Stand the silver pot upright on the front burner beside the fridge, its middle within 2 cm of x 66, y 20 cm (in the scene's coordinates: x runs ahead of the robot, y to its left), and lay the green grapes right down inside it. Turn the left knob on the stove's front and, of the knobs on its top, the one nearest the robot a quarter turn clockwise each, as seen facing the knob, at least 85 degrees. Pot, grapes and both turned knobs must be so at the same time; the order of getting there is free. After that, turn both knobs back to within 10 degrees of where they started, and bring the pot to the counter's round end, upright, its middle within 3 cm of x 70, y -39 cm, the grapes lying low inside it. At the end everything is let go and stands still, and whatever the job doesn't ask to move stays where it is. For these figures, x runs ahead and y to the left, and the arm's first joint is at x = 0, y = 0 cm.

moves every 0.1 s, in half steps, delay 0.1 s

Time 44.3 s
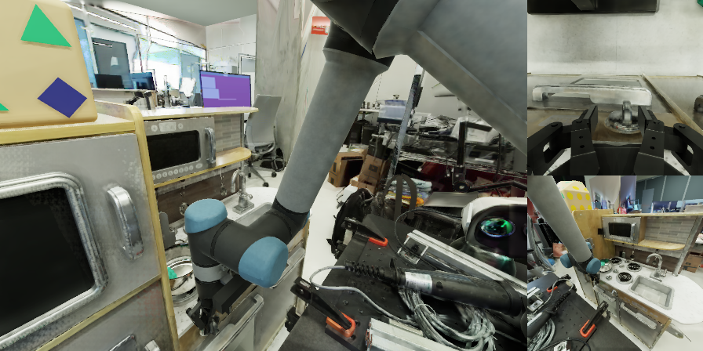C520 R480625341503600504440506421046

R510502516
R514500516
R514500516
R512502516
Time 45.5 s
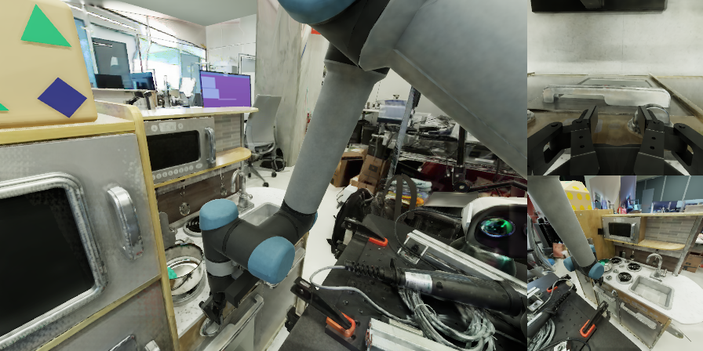C520 R484629348503600504440506421046

R504504502
R496484490
R488464478
R488468482
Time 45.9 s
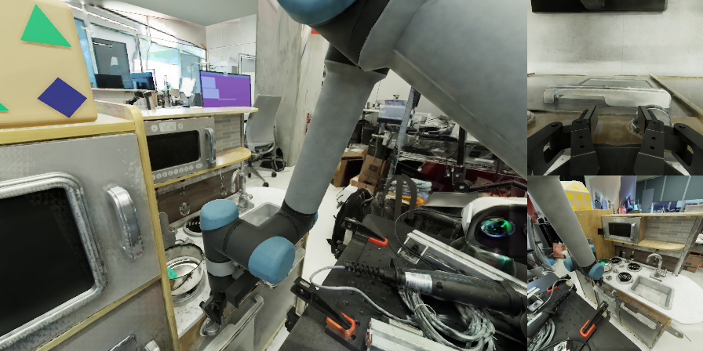C520 R484628347503600504440506421046

R494484492
hold
hold
R494500492
R486502482
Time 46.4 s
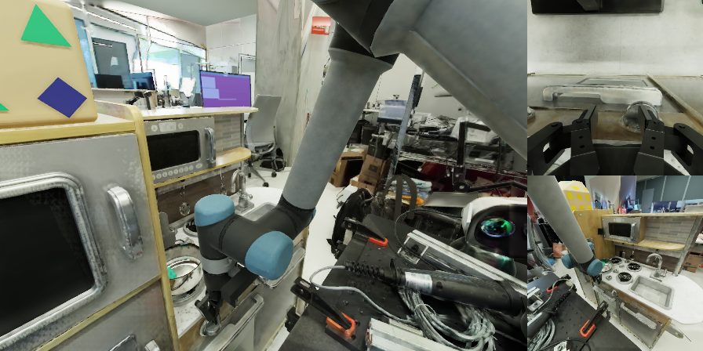C520 R483625345504600504440506421046

R488502484
R488508484
R488512482
R490520484
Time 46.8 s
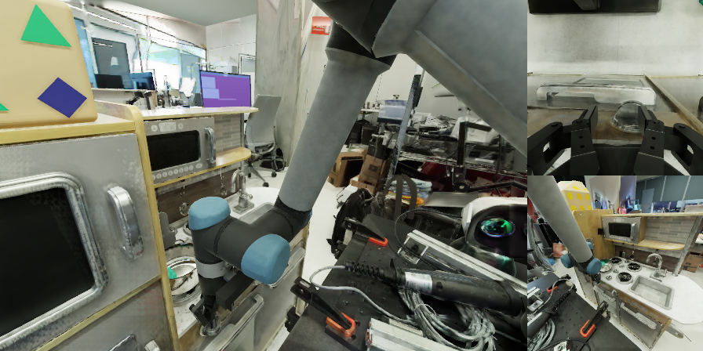C520 R480625342503600504440506421046

R496524490
R498526496
R498524498
R502522500
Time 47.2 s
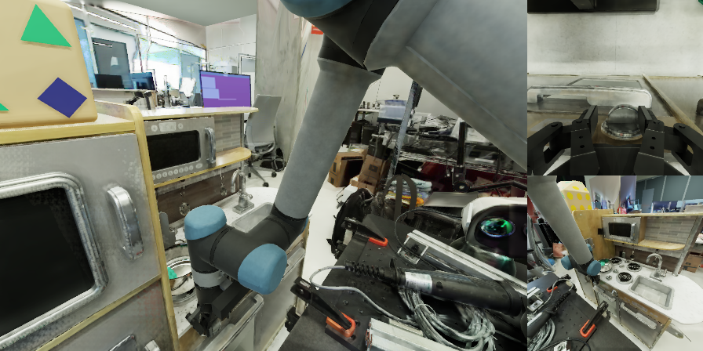C520 R479629341503600504440506421046

R504520502
R506516506
R506512510
R508508510
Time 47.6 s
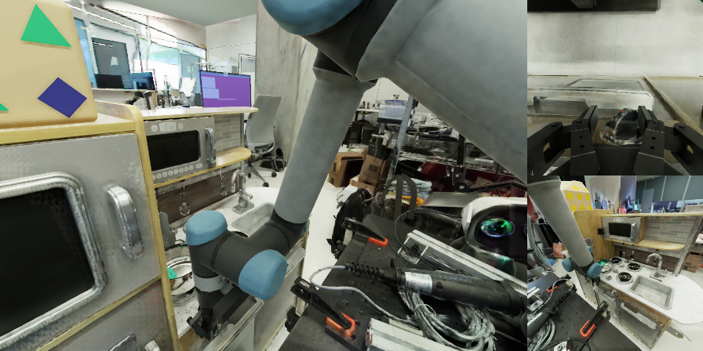C520 R480632341503600504440506421046

R508504510
R508502508
R506502506
R504502504
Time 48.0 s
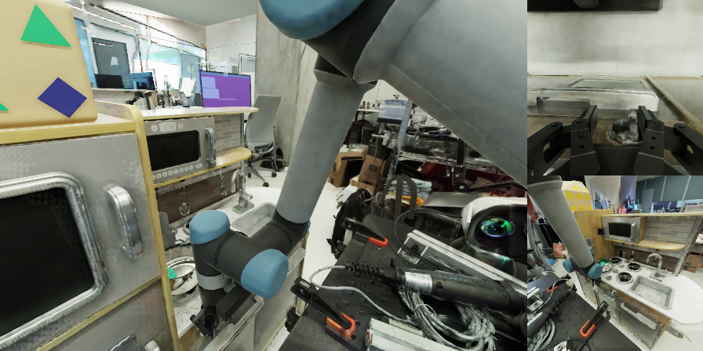C520 R481632343503600504440506421046

hold
R498496498
R494492492
R496452494
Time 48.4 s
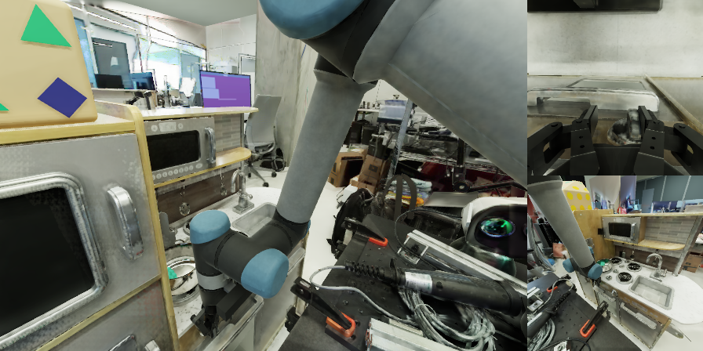C520 R481632342504600504440506420046

R498416500
R512388522502500500476
R527390540502500500476
R527424544500500500477
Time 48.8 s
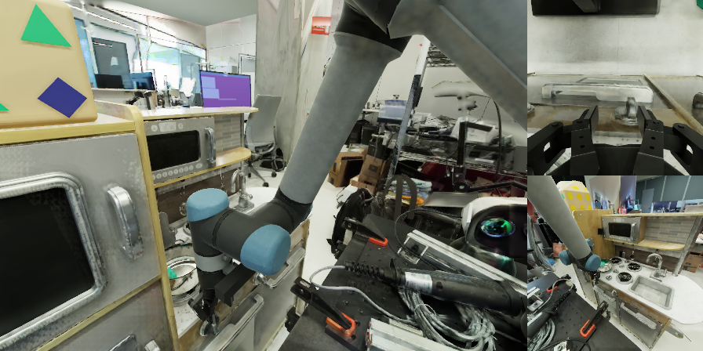C520 R482618343504600505440506421037

R517458536498500502493
R508484528
R508482528
R508482528
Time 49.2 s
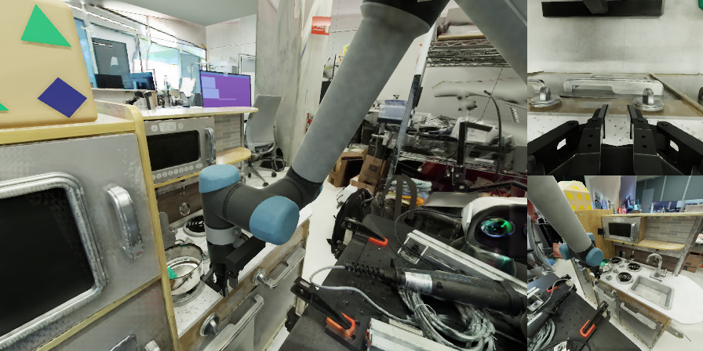C520 R485610350503600504440505420022

R508480528498502502500
R508480526
R495462548496502504500
R483446572
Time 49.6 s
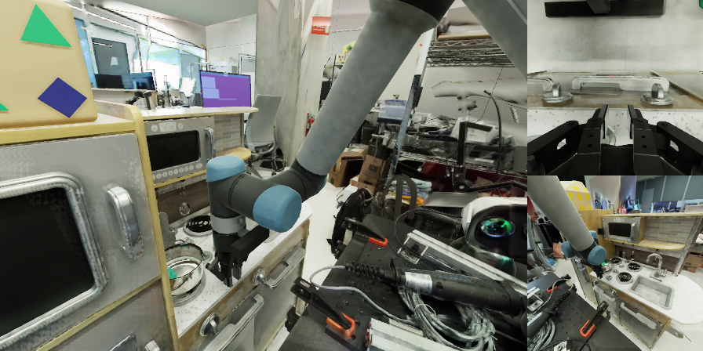C520 R487607355503600503439504421022

R461432585496500504500
R449432579496500504500
R461456547
R484480520
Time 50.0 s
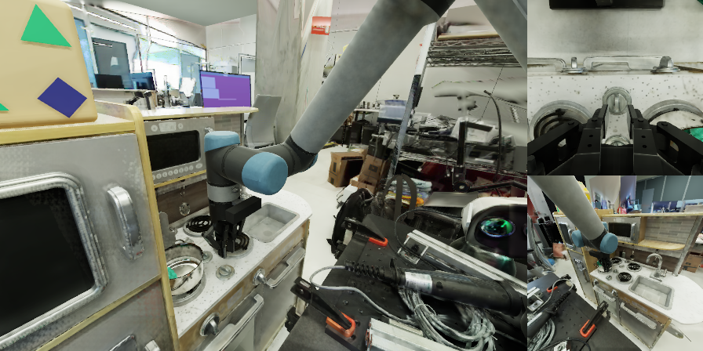C520 R481597367501600501439501421022

R500496502
R498496502
R498496502
R498496500
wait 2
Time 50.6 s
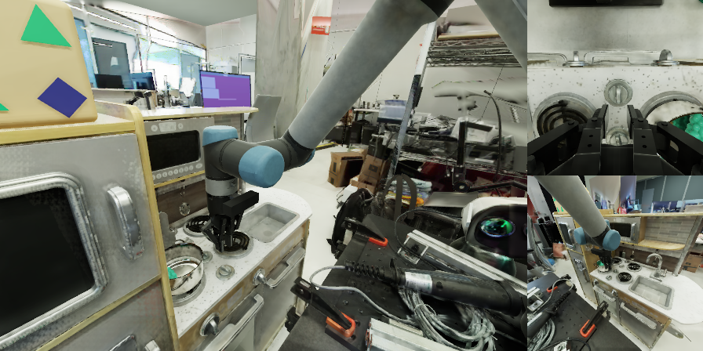C520 R479595370500600500439500421022

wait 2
R500512500
R500524500500498500500
R500534500500496500500
R502536500
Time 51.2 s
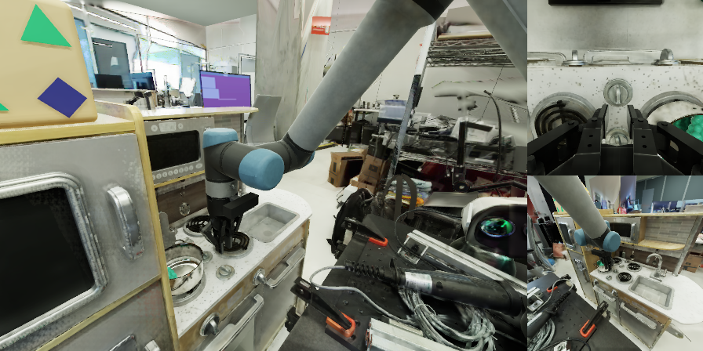C520 R479597370500600500439500421022

R502528498498496500500
R502530498
R502532498498496500500
R502540500500496500500
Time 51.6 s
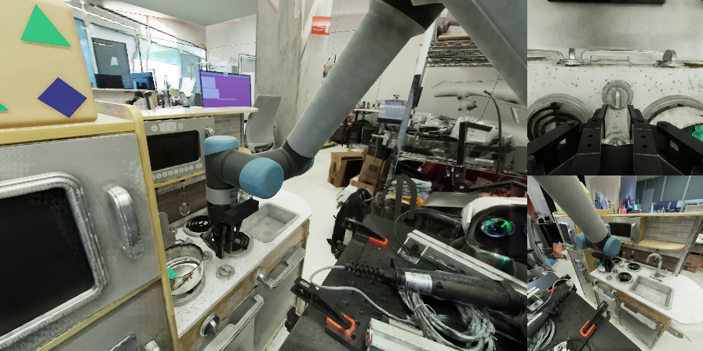C520 R479601370500600500441500419022

R502540500
R502532500500496498500
R502530498
R502528500
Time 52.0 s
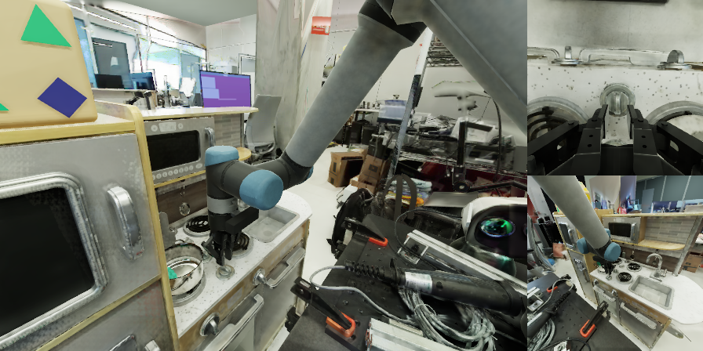C520 R479607370500600500443500418022

R502530498
R502526500
R502520500
R502518500
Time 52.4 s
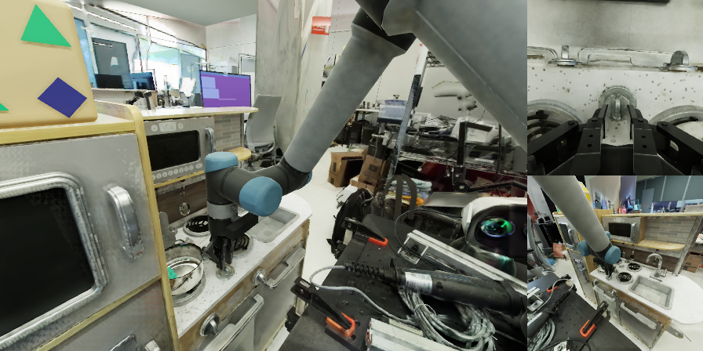C520 R479610370500600500443500418022

R502512500
R502510500
R502508500500500500489
R502508500500500500489
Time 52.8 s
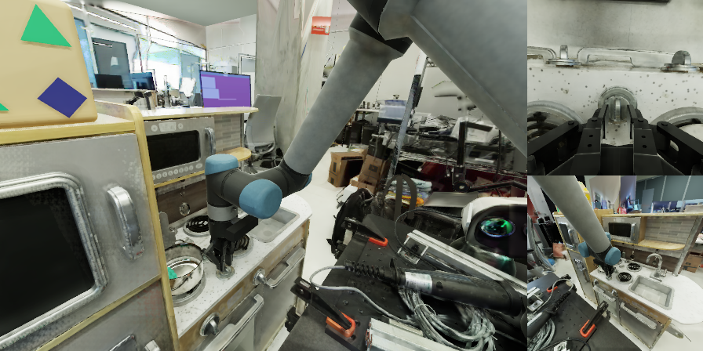C520 R479612370500600500443500418022

R500504500500500500490
hold
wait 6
R500502500500460500500
R500500500500418500500
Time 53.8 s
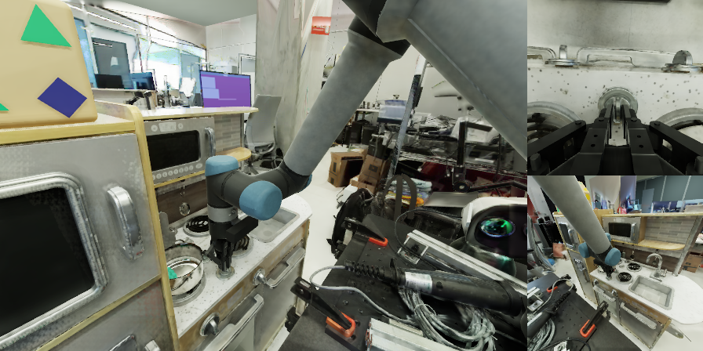C520 R479612370500600500445500416011

R500500498500386500500
R500500500500386500500
R500500500500388500500
R500498500500388500500
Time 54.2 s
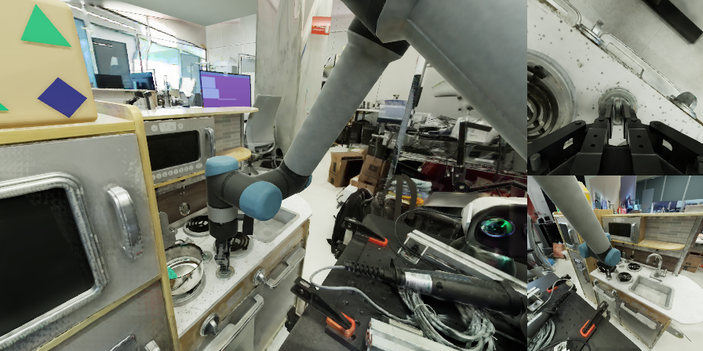C520 R479613370500600500500500400011

R500498500500388500500
R500498500500388500500
R500498500500388500500
R500498500500388500500
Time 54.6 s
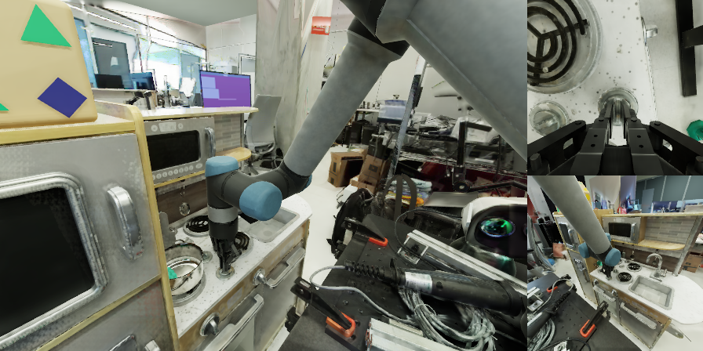C520 R479613370500600500573500431011

R500498500500430500500
R500498500500472500500
R500484500500502500509
R500470500500500500509
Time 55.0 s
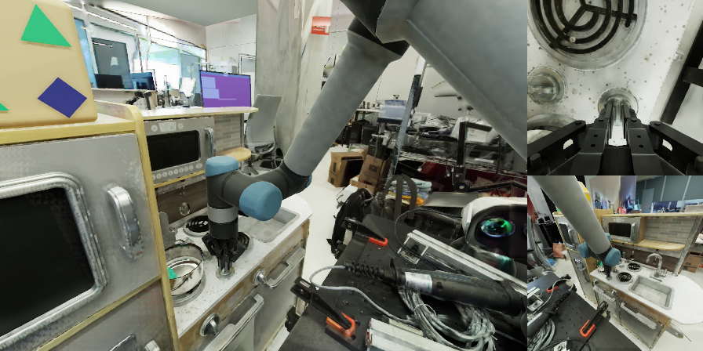C520 R479613370500600500594500465011

R500424500500516500514
R500390500500532500506
R470384506500546500505
R438406513500546500500
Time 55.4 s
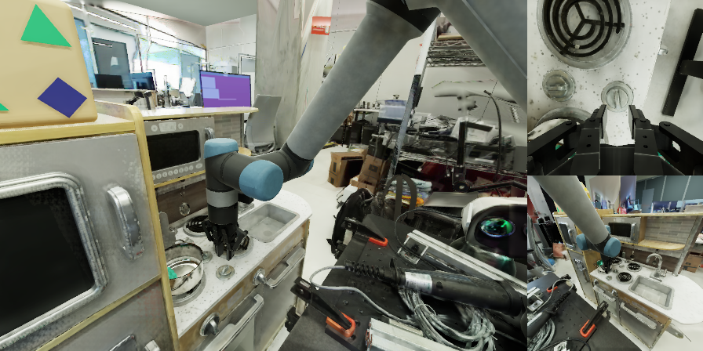C520 R479602369500600500590499456025

R416422515502544502500
R418422515502544502500
R418420515502544502500
R418418515500544500500
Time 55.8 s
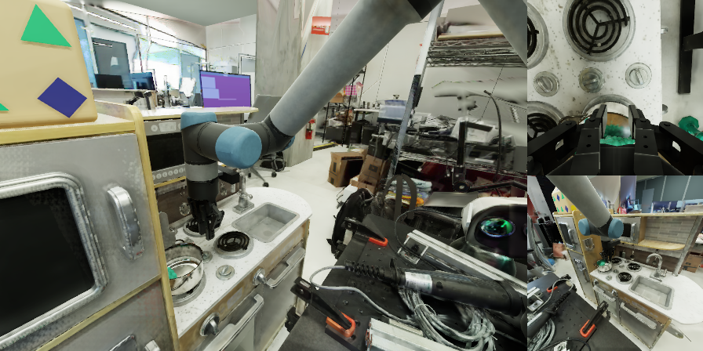C520 R467587372500600500574500432025

R446446509500568500500
R478478502500590500500
R500498498500608500500
R500498498500606500500
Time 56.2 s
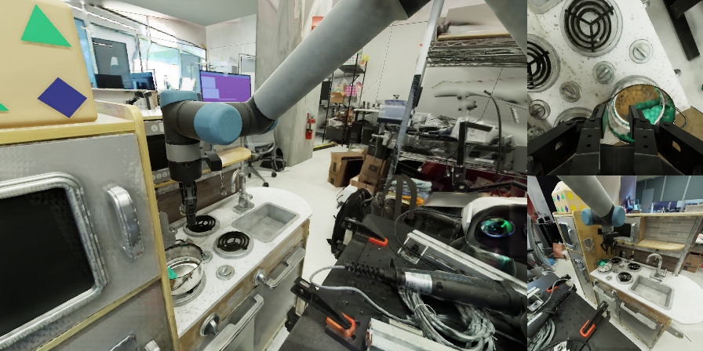C520 R457577374500600500540500408025

R500498500500608500500
R498498500500606500500
R498498500500568500500
R500498500500528500500
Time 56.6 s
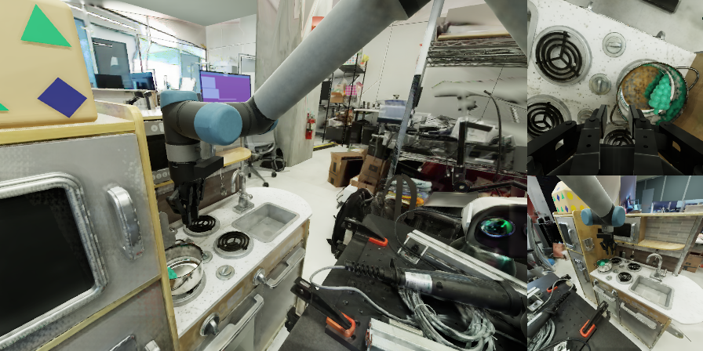C520 R457577374500600500466500406025

hold
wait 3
R500510500
R500522500
R500532500
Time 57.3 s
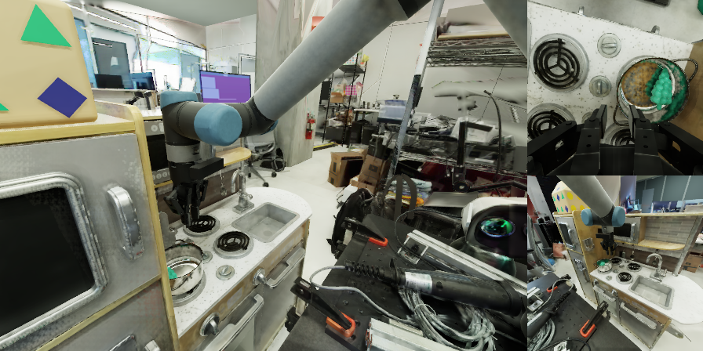C520 R457578374500600500460500408025

R500534498
R500534498
R502536498
R502536498
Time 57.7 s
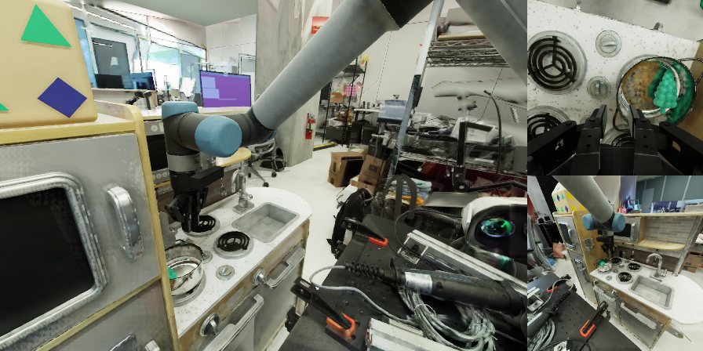C520 R457584374500600500461500408025

R502536498500502500500
R502536498
R502536498
R502536498
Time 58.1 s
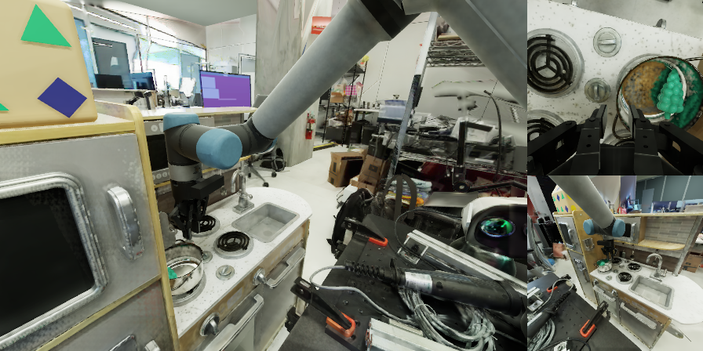C520 R457589374500600500460500408025

R502536498
R502538498
R502536498
R502530498
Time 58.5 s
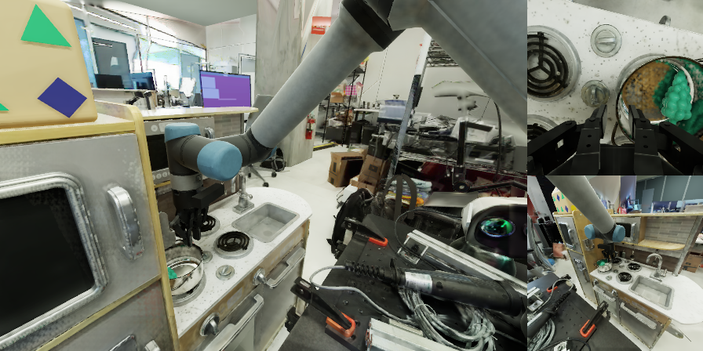C520 R457595374500600500460500408025

R502524498
R502518498
R502514498
R502510498
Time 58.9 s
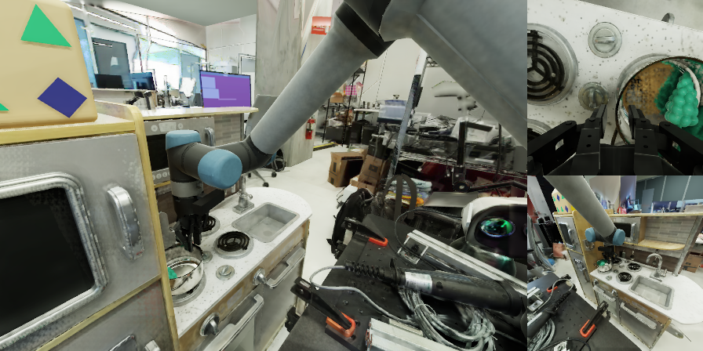C520 R457599374500600500460500408025

R502508498
R502506498500502500475
R502506498500502500475
R502504498500502500476
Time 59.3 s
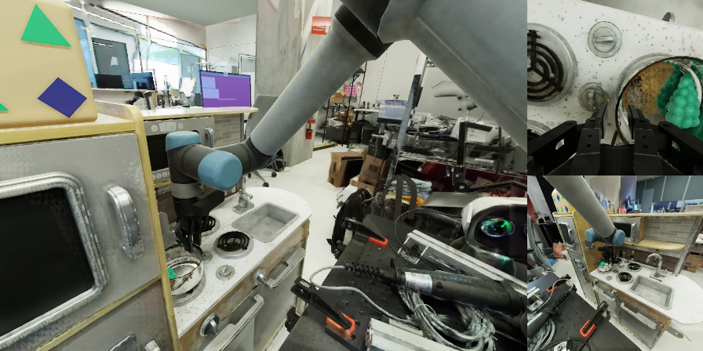C520 R457600374500600500459500409017

R502502500500500500491
R502502500500500498494
R502502500498500498494
R502502498498500500494
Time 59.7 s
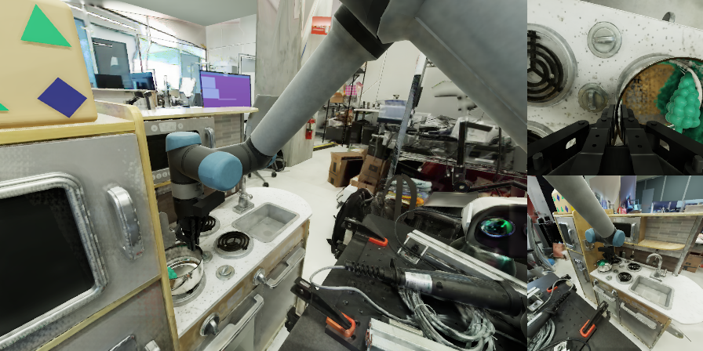C520 R457600374500600500459500409006

hold
hold
hold
hold
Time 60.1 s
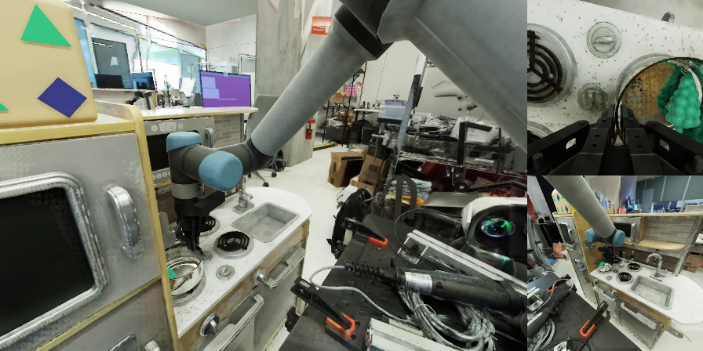C520 R457600374499600500459500409006

R500490500
R500478500
R530458490
R558442481
R578430477
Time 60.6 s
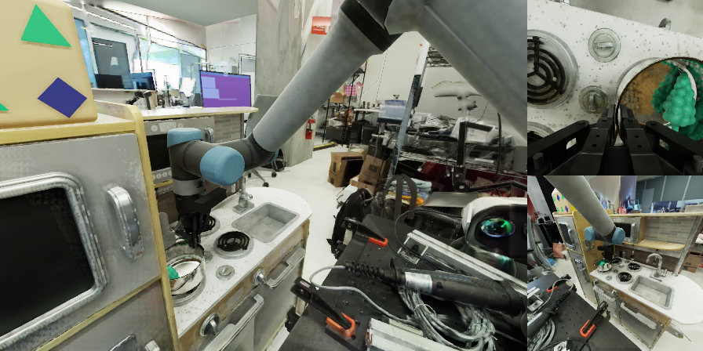C520 R460596372500600499459499409006

R576428479
R576430479
R576430479
R546452489
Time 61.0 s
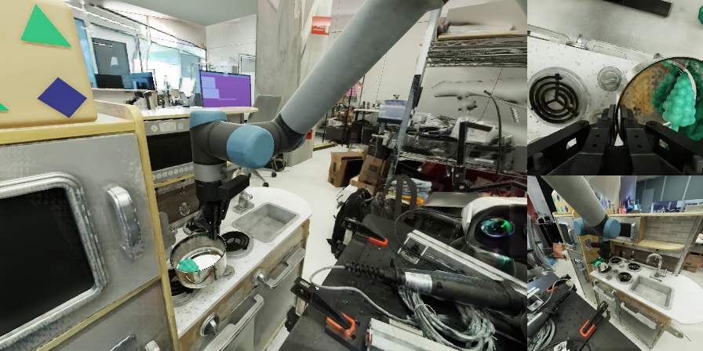C520 R475585367500600499459499409006

R518474498
R498492504
R498494502
R498494502
R498494502
R498496502
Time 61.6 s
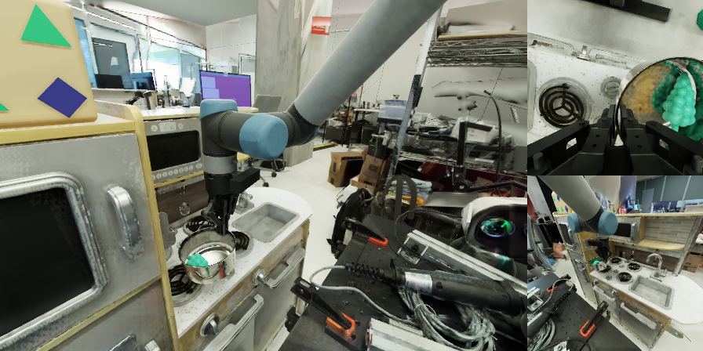C520 R479581366500600499459499409006

R498496502
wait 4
R502502522502504500494
R511506580500512500494
R528516662500522500494
R559526737500532498494
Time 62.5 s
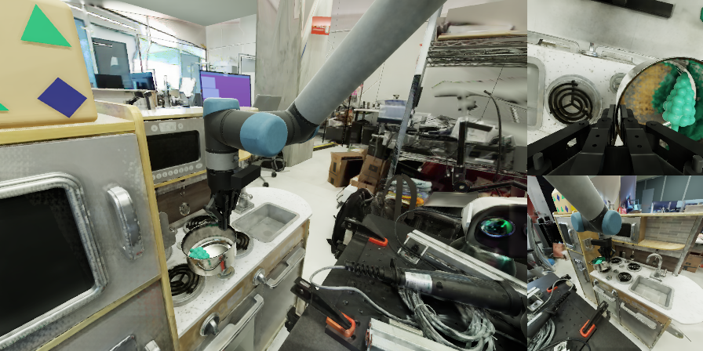C520 R480580376499600500455500411006

R602538789500540498494
R581530695500528498494
R613536704498530500494
R657542732498534500494
